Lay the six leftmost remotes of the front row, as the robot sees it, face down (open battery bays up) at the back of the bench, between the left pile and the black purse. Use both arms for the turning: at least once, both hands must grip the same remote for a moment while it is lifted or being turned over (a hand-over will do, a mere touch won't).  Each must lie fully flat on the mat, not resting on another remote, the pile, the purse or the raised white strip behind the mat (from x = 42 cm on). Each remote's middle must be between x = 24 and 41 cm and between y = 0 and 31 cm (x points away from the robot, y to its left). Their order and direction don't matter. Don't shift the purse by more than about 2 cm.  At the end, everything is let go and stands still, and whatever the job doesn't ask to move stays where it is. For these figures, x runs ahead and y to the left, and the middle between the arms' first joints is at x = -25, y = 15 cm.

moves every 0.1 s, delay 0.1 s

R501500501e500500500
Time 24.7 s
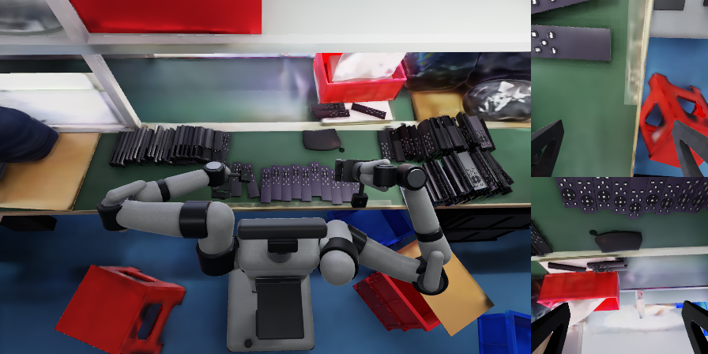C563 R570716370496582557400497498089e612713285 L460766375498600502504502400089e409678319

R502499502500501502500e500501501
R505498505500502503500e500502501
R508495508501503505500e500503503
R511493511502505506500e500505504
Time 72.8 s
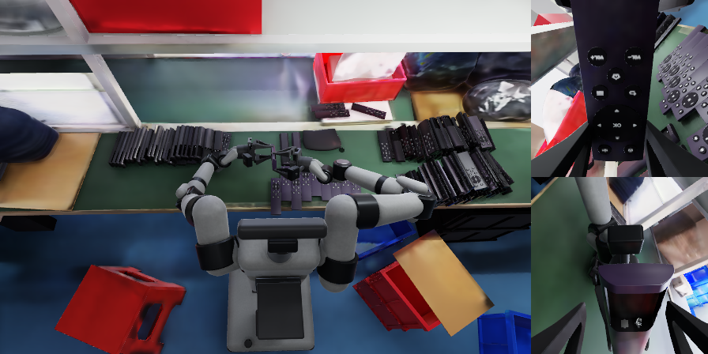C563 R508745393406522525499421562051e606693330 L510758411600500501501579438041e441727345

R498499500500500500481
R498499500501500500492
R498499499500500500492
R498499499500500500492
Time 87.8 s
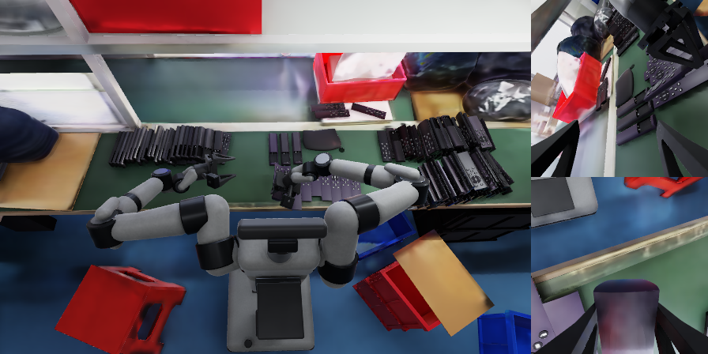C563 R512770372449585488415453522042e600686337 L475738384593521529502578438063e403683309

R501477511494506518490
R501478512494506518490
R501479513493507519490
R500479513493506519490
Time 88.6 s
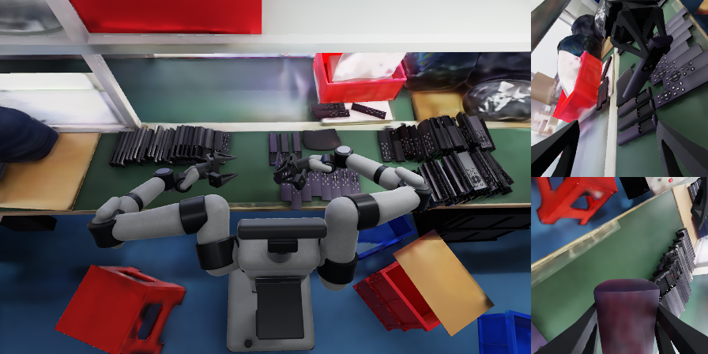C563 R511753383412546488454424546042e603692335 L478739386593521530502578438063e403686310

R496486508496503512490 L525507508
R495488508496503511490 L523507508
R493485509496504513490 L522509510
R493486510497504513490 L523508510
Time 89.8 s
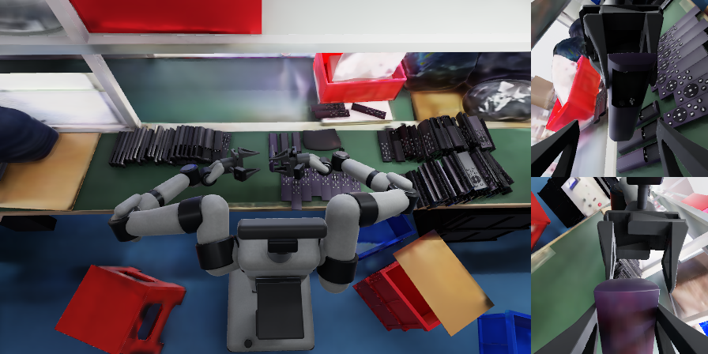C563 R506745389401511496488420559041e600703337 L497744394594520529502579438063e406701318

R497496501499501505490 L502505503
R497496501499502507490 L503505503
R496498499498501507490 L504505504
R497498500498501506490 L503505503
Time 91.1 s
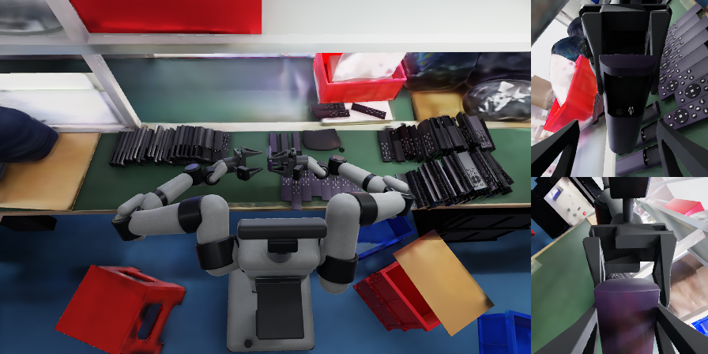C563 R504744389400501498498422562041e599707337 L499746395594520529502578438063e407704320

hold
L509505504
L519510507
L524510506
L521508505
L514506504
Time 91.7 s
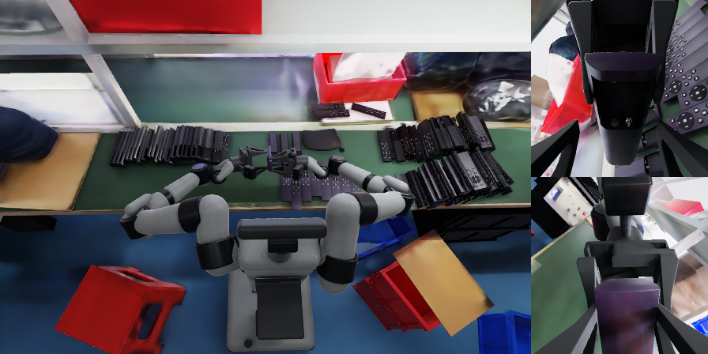C563 R504744389400501498498422562041e599707337 L505749399593521529502579438063e410709322

L509504502
L504502500500500500469
L501502499500500500469
L501501499500500500482
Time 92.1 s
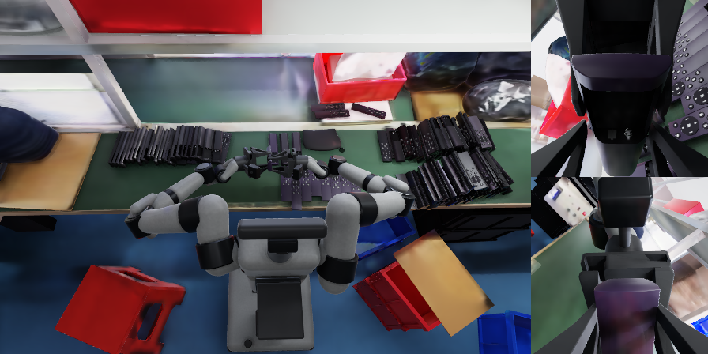C563 R504744390400501498498422562041e599707337 L508750399593521529502579439046e412712323

L501500499500500499492
L501500499500500499492
L501500499500500500492
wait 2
R500500499500499500518
R500500499500499500518
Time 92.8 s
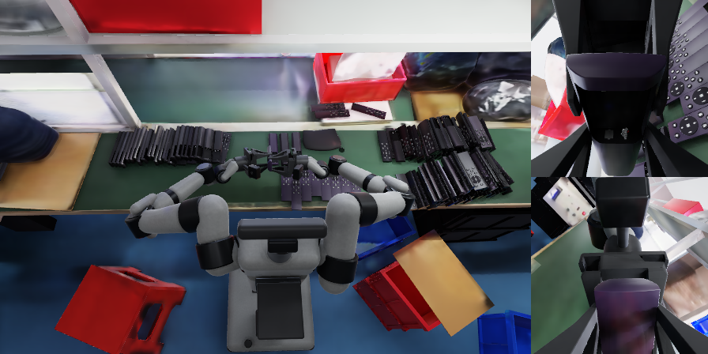C563 R504744390400501498498422562044e599707337 L508751399593521529502579439041e412712323

R501501501500500500513
hold
hold
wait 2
R503501500 L496499500
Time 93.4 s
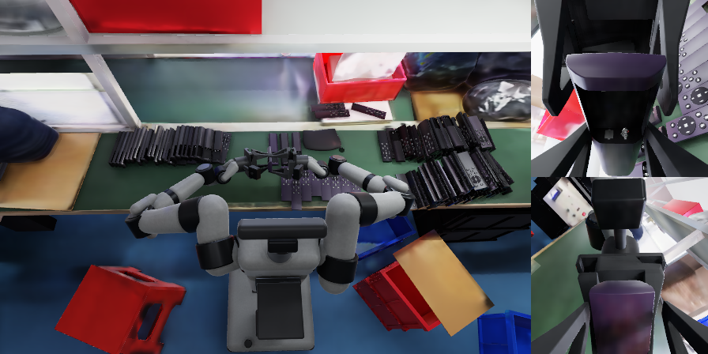C563 R504743390400501498498422562057e599707337 L508751399593521529501579438041e412712323

R505500500 L493499500
R512502499501499496500 L488502506502502504490
R518504499503498492500 L485504513503503508490
R522507499504497487500 L487508520505504514490
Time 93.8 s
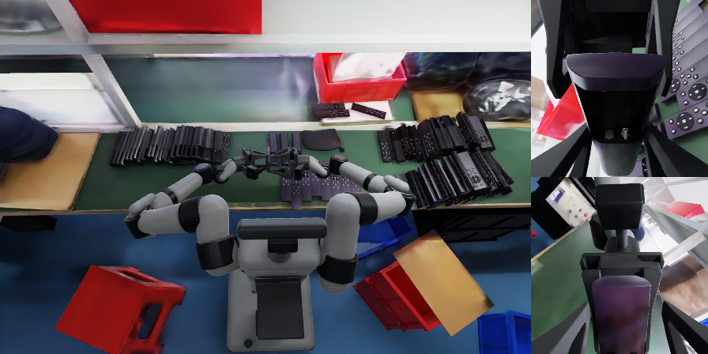C563 R507743389400504496494421561057e600704337 L503753401592526528497579439041e412711324

R521509497505496485500 L493508520506506516490
R520511496505495484500 L498509519507507517490
R519514494504494484500 L497510520507507517490
R518515493504495484500 L499510520506507517490
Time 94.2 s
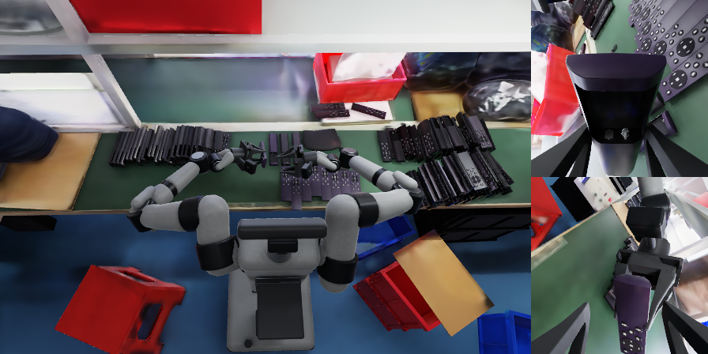C563 R515746389403524491475420554057e602697336 L501758408586545524472580447041e414710329

R517515493505495484500 L499511520506507517490
R516517493505495483500 L501510519507507517490
R513516493505495483500 L501511519507507517490
R513517493505495484500 L501512519506507516490
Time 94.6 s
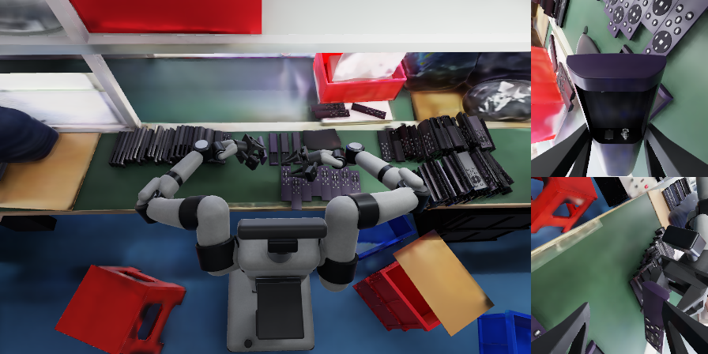C563 R521752387412545487455424546057e603692335 L499764416574564521449574457041e419710336

R513517493505495484500 L501513519506506516490
R512519493505495484500 L501514518506506517490
R511518492505495484500 L502514516506507517490
R511519493505495484500 L502515515506507517490
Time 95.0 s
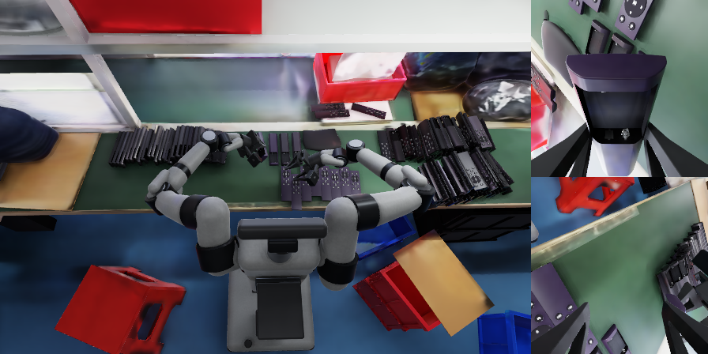C563 R525758385424563486437432537057e603688334 L498770424559578521429562467041e426710342

R511519493505495484500 L503517514506507517490
R510519493505496484500 L503519513506507517490
R509519493505495484500 L503519512506507517490
R509519494505495484500 L503519511506507518490
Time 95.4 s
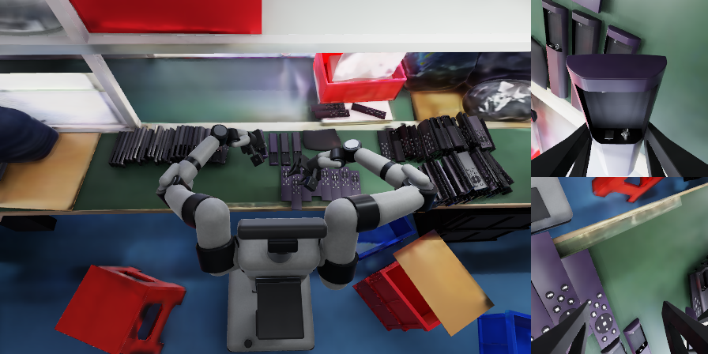C563 R529766382440579486421445528057e603685333 L498778429540588524413545478041e433710348

R508518495505495484500 L503519510505506518490
R506518493505495484500 L503519509505506517490
R505519494505495485500 L502520508506507517490
R504519494505495485500 L501520506506507517490
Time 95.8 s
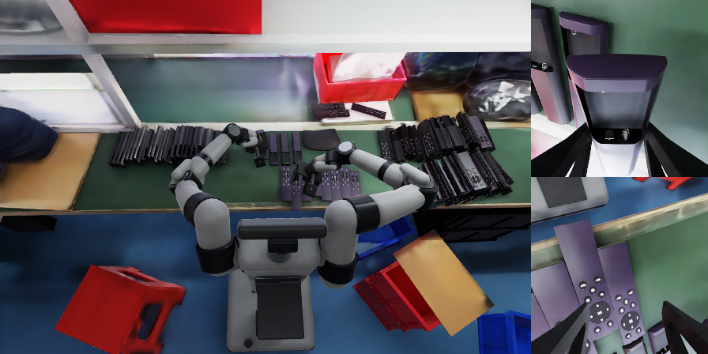C563 R533773381459591489410462519057e603684334 L498787433519594529403524489041e441711352

R504519495505495485500 L502519504505506517490
R501511496503496491500 L503510503503504510490
R501510498503497492500 L503506503503503507490
R503512498504497490500 L499506504503502508490
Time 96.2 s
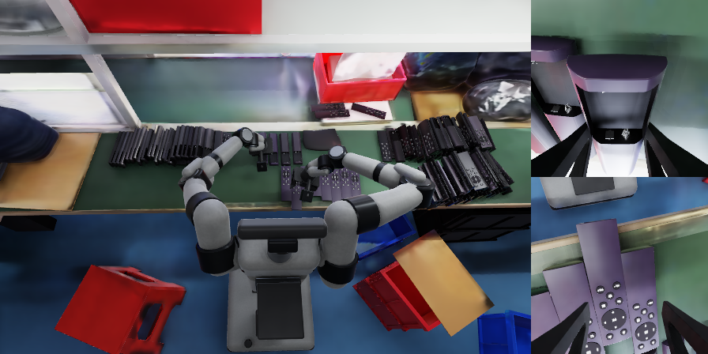C563 R535779380474596492404475513057e601685335 L498792434506594533400508496041e447712354

R501512496503496491500 L499508502502502508490
R499507497502497495500 L501505500501501504490
R500505500503498494500 L500503501
R501507499503498493500 L498504501
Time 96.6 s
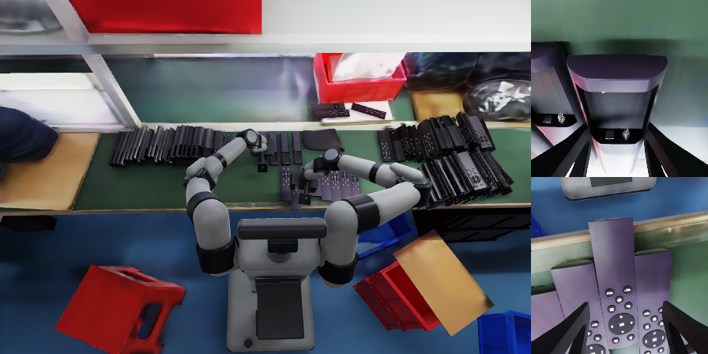C563 R536782379484599495402485510057e600685337 L498794435501594535400502498041e449713355

R499507498502497493500 L499504501
R500506498502497493500 L501504500
R500505499502498495500 L502504500
R500505499503498494500 L501504500
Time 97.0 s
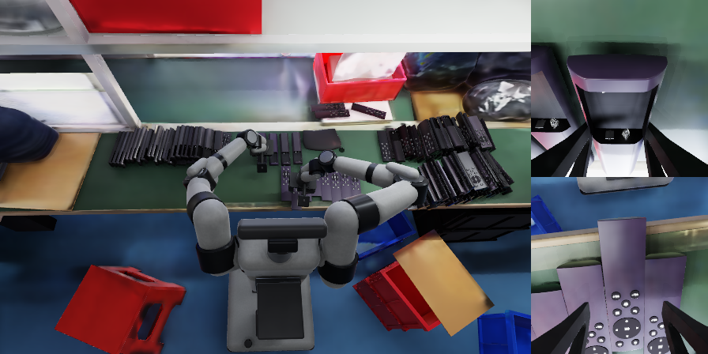C563 R536784379491600496401492506057e599686338 L498796435500594535400501498041e449713355

R500505500504497491500 L500504500
R498503498502497494500 L501502500
R497500499 L501501500
hold
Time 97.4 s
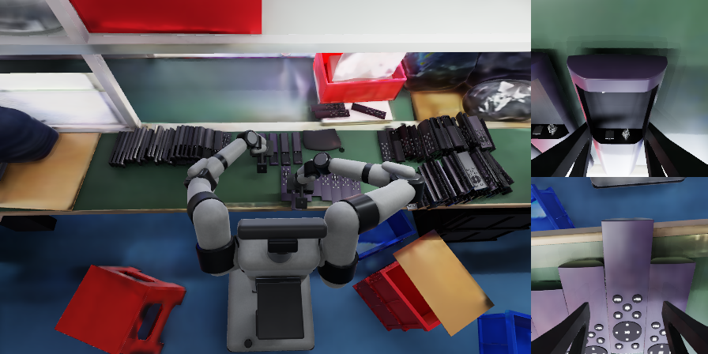C563 R535786379499600499400499503057e598687339 L498797435500594535400501498041e450713355

hold
hold
R499503490 L501501500500500500514
R498506480 L500501500500500500510
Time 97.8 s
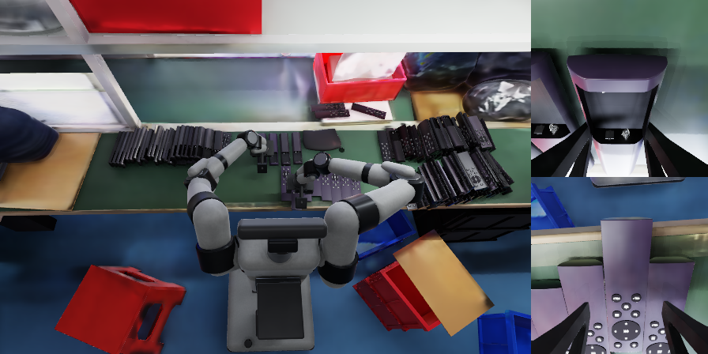C563 R535786378500600500400500503057e598687339 L498797435500594535400501498043e450713355

R497511473 L500500500500500500507
R499515475
R499516482
R499513490
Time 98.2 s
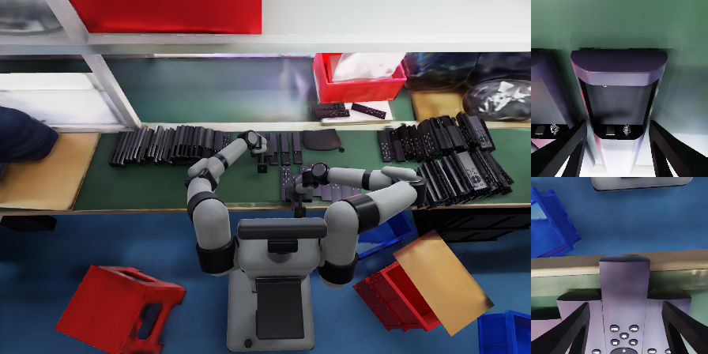C563 R535790368501600500400501502057e599688337 L498797435500594535400501498050e450713355

R498513498 L497496500
R498515500 L495493500
R499514499 L495487500
R498511499 L497480501
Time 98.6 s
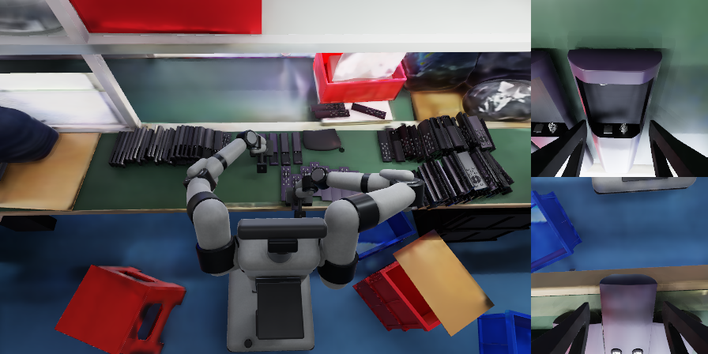C563 R535794368501600500400501502057e599690338 L497795435500594534400501497050e449712355

R499507499500501501493 L499477500501500501514
R499504499500501501493 L498478499500501501514
R499502499500500501477 L496480497500501501508
R499502498500500501482 L495480496
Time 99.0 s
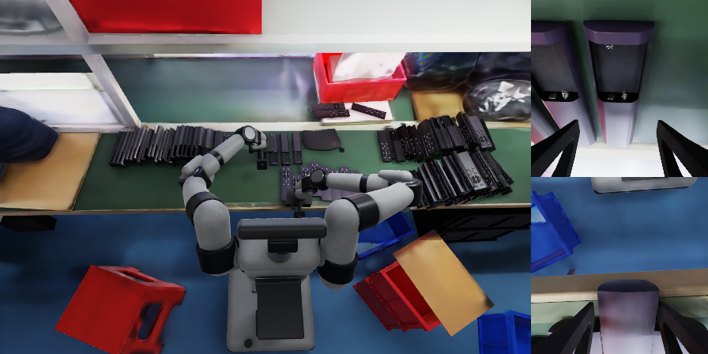C563 R535796369501600500400501503042e599692338 L497787435501594535400502497063e445709354

R499502498500500501491 L496480494499499497500
R499502498499500501492 L495481493497497494500
R499502498499500501492 L493481493496496491500
R499502499 L493480494496495488500
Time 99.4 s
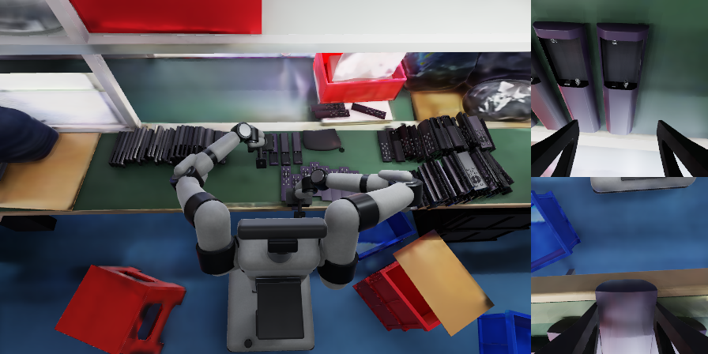C563 R535796369501600501400501503041e599692338 L497780431508595531401510495063e439706352

R500498499 L494481492496495487500
R501495499 L495482491496495487500
R500484500 L496484488495495487500
R498474501 L495485488495495486500
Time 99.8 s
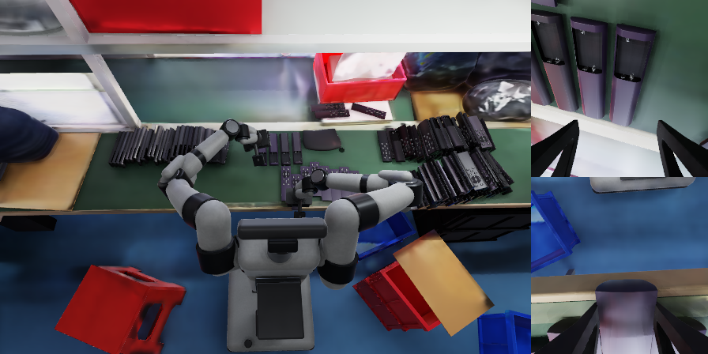C563 R535795368500600500400500503041e599690337 L496772428524593527405528487063e432704349

R497468505499501504490 L495486487495495486500
R498470506498503508490 L494486487495495486500
R497470509497505514490 L495486486495495487500
R494470508495505518490 L495486486496495487500
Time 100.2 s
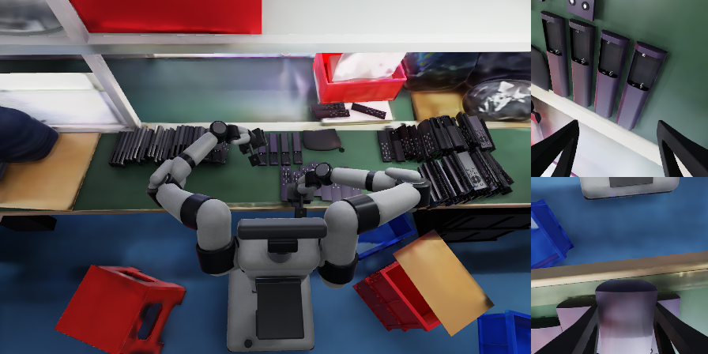C563 R533784369488599496401488507041e601685334 L495766423540589523413545478063e425703343

R493470509494506519490 L496486485496495486500
R495472511494507518490 L495487485495495486500
R494473511495507518490 L495488485495495487500
R493474511495506518490 L495487485495495487500
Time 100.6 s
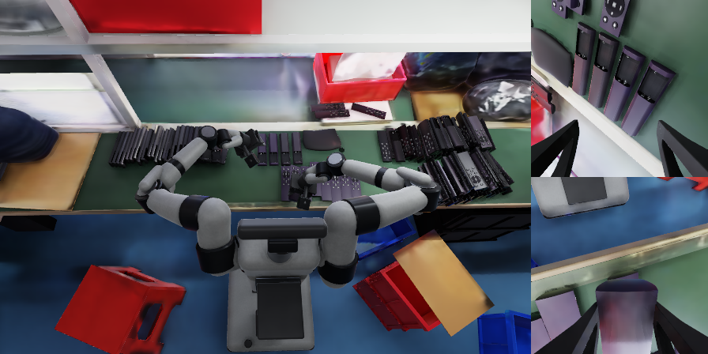C563 R529773372462592490409464517041e604682331 L494761417556580521426560469063e418701338

R491475510494506518490 L496487484495495486500
R491475511493506519490 L495488484495495486500
R489475511494506519490 L496488483495495487500
R489477512494506519490 L497488483495495487500
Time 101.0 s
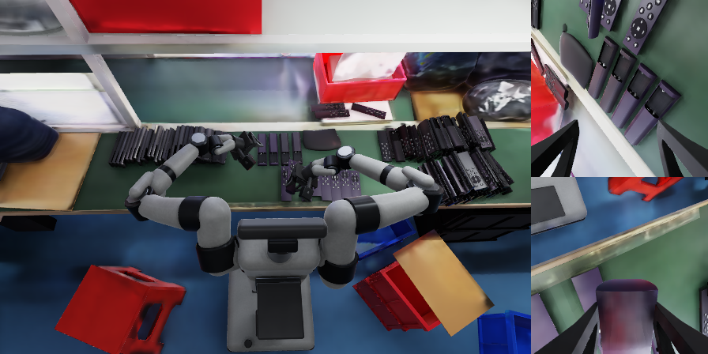C563 R525763376439578486423444529041e605683331 L493756411569569521441571460063e413700332

R487476511494506519490 L498488483495496486500
R487476513494506519490 L497490483495496486500
R483475511494505520490 L498491481495496486500
R483477512494506520490 L499489480495496486500
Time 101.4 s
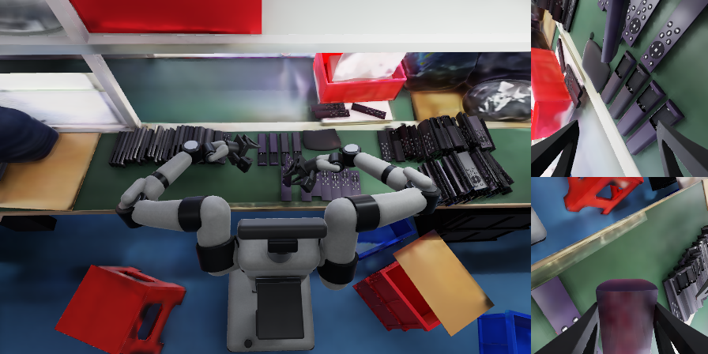C563 R520755381419558487442429541041e605687332 L493751405580555523459578453063e410698326

R483478512494506520490 L501490479494496486500e493490487
R482478513494505520490 L501491479494496487500
R488485508497503512490 L501493487497498492500
R488487506497503511490 L502492491498498493500
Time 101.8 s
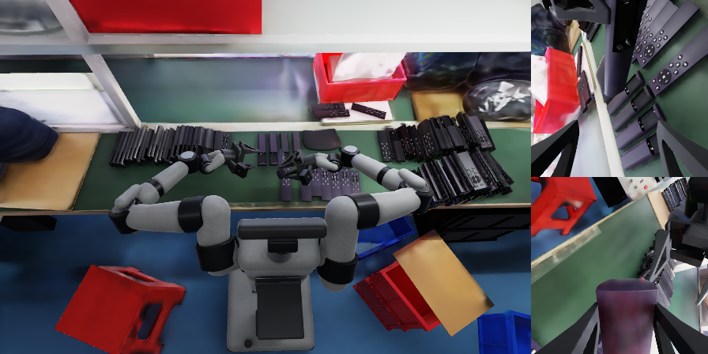C563 R514749384408538489462422550041e603692334 L493749399587544524474580446063e407696322

R488486508497503512490 L504492489497497491500
R487486508497503513490 L505493487497498491500
R492489505498502508490 L503498490498499495500
R493491503498502508490 L504498494498499495500
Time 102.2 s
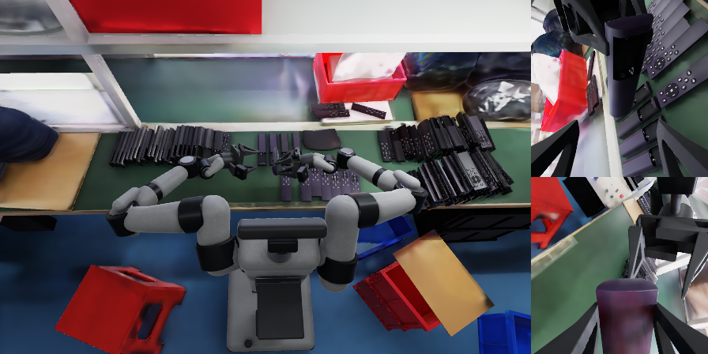C563 R510746386404525492475420555041e602697336 L494746396590536526484581444063e407695320

R493491504498502509490 L506497496497498494500
R491492503497502509490 L507499495497498493500
R493492504498502508490 L507498495498499494500
R494492505499502507490 L506498496498499495500
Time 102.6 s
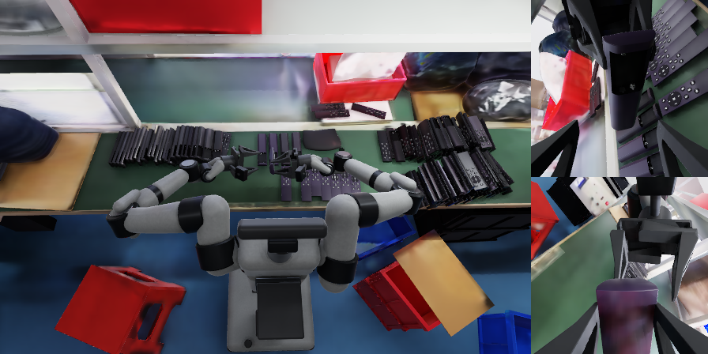C563 R507744387401514494485420559041e601700336 L495746395591529528492580441063e406697319

R496493504499501506490 L506497496499500496500
R496493502498502508490 L506497497498499494500
R495493503498503510490 L507498498497499492500
R496495501498502508490 L506499498497499493500
